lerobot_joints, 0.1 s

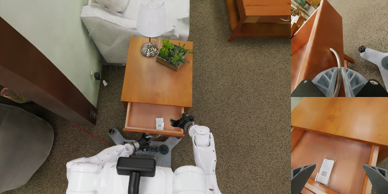R joints -115 -61 97 -111 23 50 25, 377 -226 103, 52 36 -78, 31 -93 -21, 80. L joints 89 -61 -20 -70 34 -6 10, 249 -66 -64, 44 -72 -54, -76 3 -65, 7. Camera 78 -30 1341, 34 2 -94, 5 -100 0
{"right_j1.pos": -115.2, "right_j2.pos": -60.7, "right_j3.pos": 97.3, "right_j4.pos": -110.7, "right_j5.pos": 22.6, "right_j6.pos": 49.8, "right_j7.pos": 24.8, "right_grip.pos": 100, "left_j1.pos": 88.5, "left_j2.pos": -61.3, "left_j3.pos": -20.2, "left_j4.pos": -69.8, "left_j5.pos": 34.1, "left_j6.pos": -6.2, "left_j7.pos": 10.3, "left_grip.pos": 8}

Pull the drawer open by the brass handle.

{"right_j1.pos": -115.2, "right_j2.pos": -60.7, "right_j3.pos": 97.3, "right_j4.pos": -110.7, "right_j5.pos": 22.6, "right_j6.pos": 49.8, "right_j7.pos": 24.8, "right_grip.pos": 100, "left_j1.pos": 88.6, "left_j2.pos": -61.3, "left_j3.pos": -20.2, "left_j4.pos": -69.7, "left_j5.pos": 34.2, "left_j6.pos": -6.3, "left_j7.pos": 10.4, "left_grip.pos": 0}
